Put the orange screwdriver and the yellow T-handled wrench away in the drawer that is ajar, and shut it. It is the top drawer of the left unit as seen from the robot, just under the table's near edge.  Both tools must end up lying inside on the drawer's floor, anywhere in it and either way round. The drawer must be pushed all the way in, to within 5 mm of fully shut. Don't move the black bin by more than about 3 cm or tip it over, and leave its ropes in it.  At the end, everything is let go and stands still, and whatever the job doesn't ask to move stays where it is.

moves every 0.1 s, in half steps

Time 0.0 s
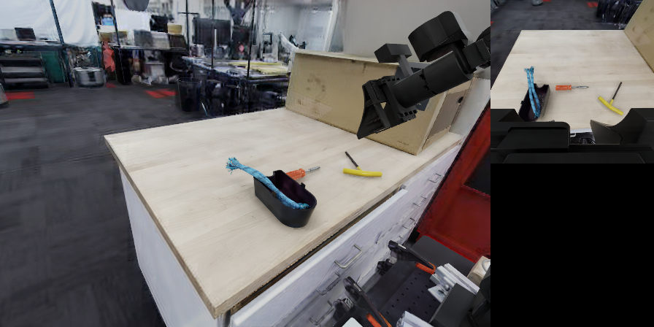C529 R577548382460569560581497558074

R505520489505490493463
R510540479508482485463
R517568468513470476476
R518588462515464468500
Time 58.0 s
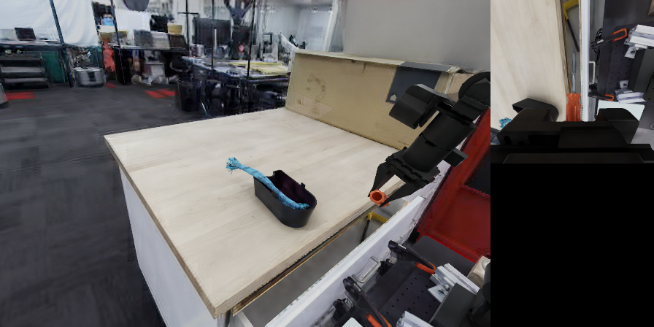C529 R574574350483596521555527421025

hold
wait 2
R486518504499500508490
R469534510498500516490
R461556510496500521490
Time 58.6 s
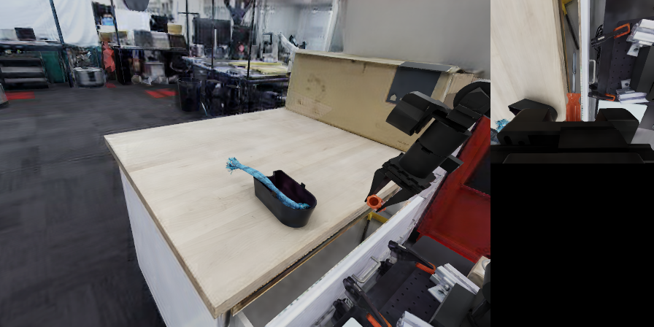C529 R573579350481596519554527420025

R455560515497500525490
R452562517497502527490
R450562518499502526490
R450564520499502526490
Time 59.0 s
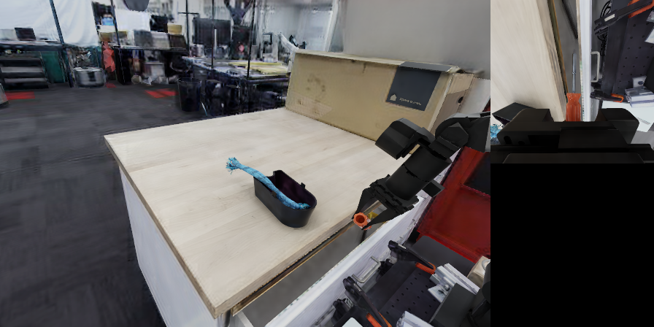C529 R569591350472595516551528419025

R452568519497502525490
R458568519496502521490
R464564520498502516490
R472536519501500512490
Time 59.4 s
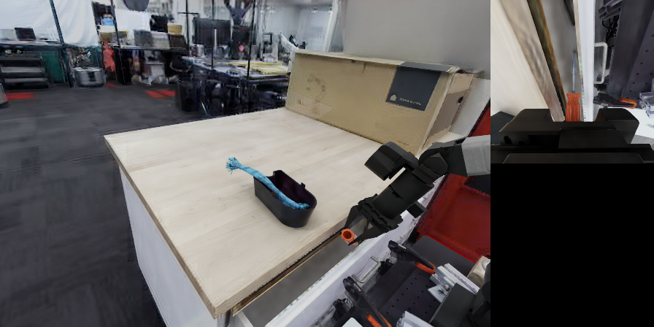C529 R565602350467593513548529417025

R476530521503500510490
R482530520503500508490
R487530513
R493534509
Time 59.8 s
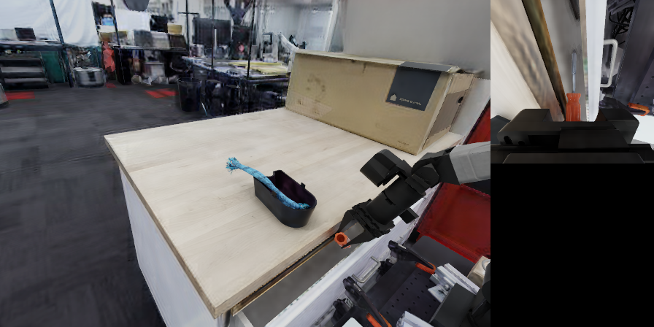C529 R563607351464592514547531418025

R491530509
R491530509500500502490
R495524507
R496522504
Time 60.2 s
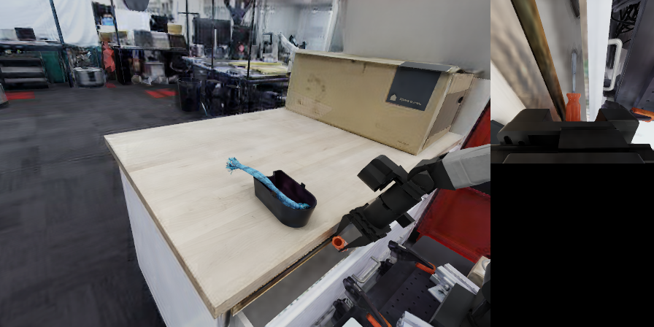C529 R563610352463592515547532418025

R498520504
R500526502
R502528500496500496490
R502526500496500496490
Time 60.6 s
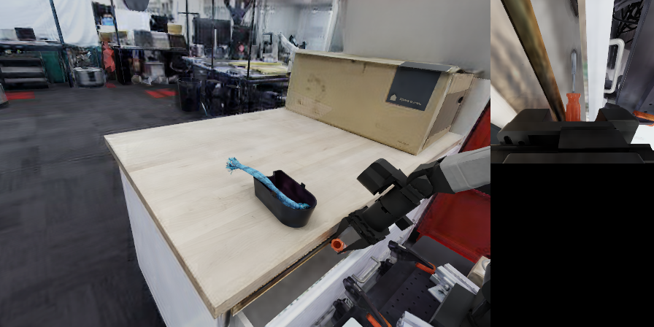C529 R563612352463591515547533418024

R500520500
R502518498
R504516498
R504516498496500496490
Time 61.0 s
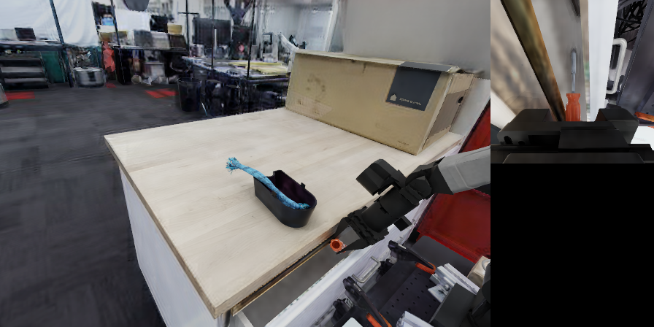C529 R562613352462591516547533418024

R504516498496500496490
R504516498496500496490
R504514496496500496490
R506512495
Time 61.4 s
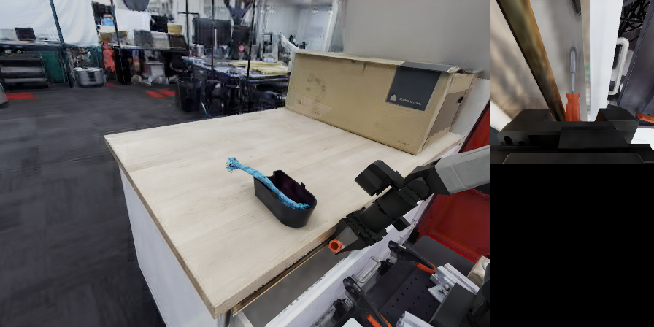C529 R562614353462591515547533418024

R506508495
R506506495
R506506495
R506504495
R506504495
R506504495
R506504495
R506504495
R506504495
R504502496
R504502496
R504502496
R504502496
R504502496
R504502496
R504502496
R504502496
R504502496498500498514
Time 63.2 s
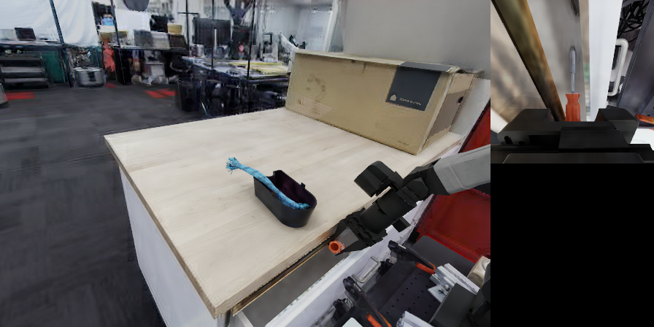C529 R562614353463592515547532418024

R502502496498500498511
R502502498498500498511
R495496507
R493496507
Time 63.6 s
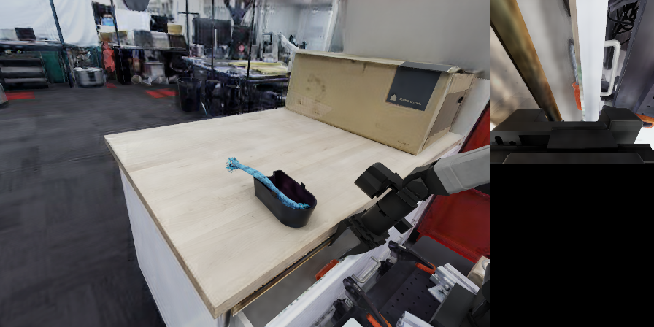C529 R563615351465593512548529417034

R493494507
R493494507
R495496507
R495496507
R498474502511498495500
R504452498521494486500
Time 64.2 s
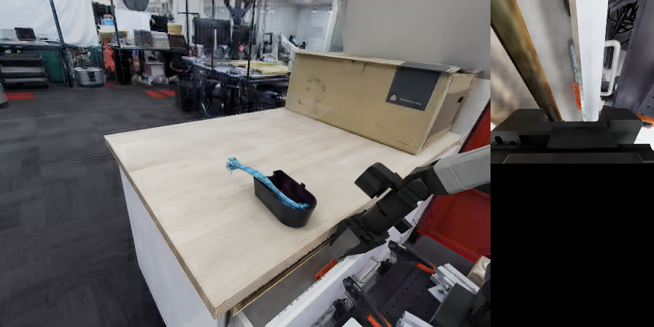C529 R564615351466593513548529417034

R513430489530492477500
R520412480537490472500
R534430462534492480500
R549456452531496487500
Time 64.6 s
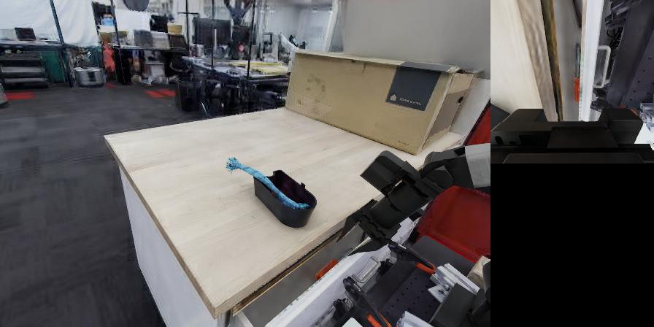C529 R565605345473593524558535427033

R550478458521502492500
R555504448515502494500
R552514444516500496500
R541512453514500500500
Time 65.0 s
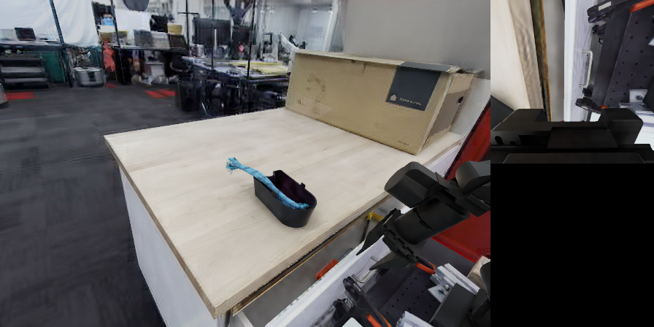C529 R573605335475592529562538432033

R525528475514502502500
R512542497513504505500
R502540504513504505500
R485528514513502513500
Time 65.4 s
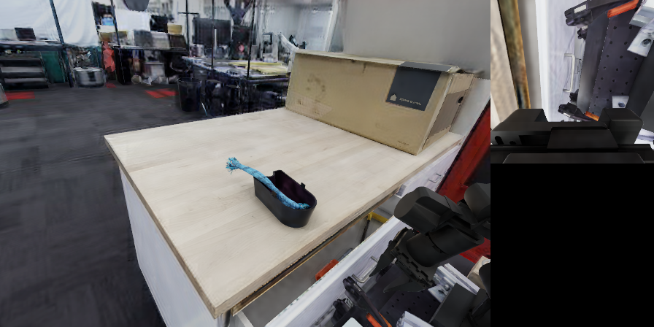C529 R579614330480594529565535432033

R466512524516502518500
R465514526516502518500
R468514524514500517500
R468504522514500517500
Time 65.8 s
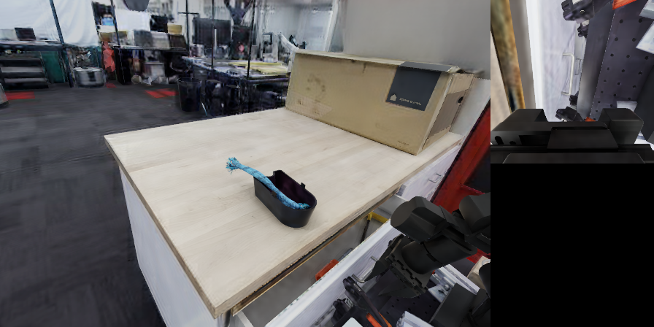C529 R578619331479593531564537433033

R468500522514500517500
R470498521514500517500
R474502521512500515500
R476504519511500513500
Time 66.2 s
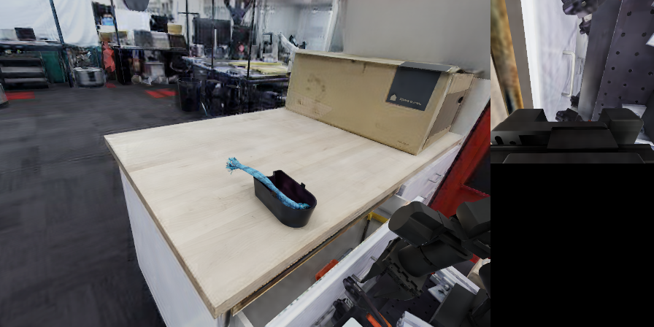C529 R577622332477592532563539433033

R476504519511500511500
R476496517511498513500
R478490519511500513500
R480486516511500513500
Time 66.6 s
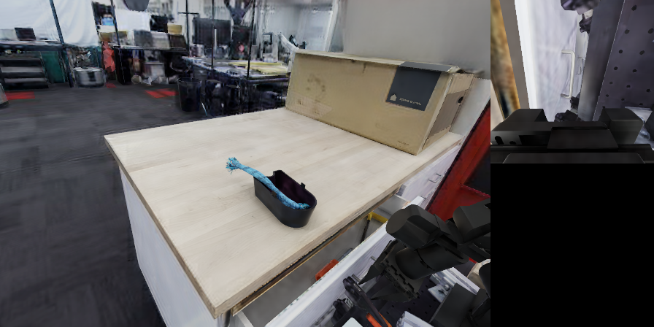C529 R577623332476592533563540433033

R479486514511498511500
R481488514511498509500
R484488516511500509500
R485488514509500509500
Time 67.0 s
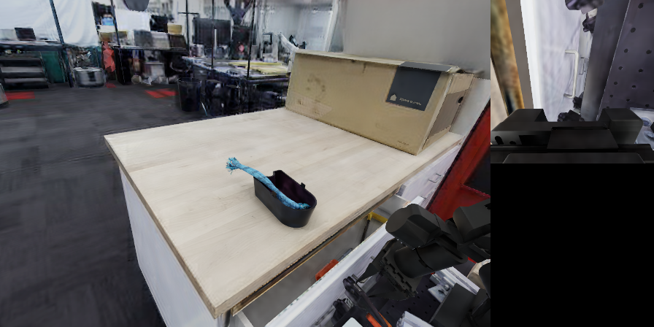C529 R576623333475590535562543434033

R491492509507498505500
R492492505504498504500
R496494502
hold
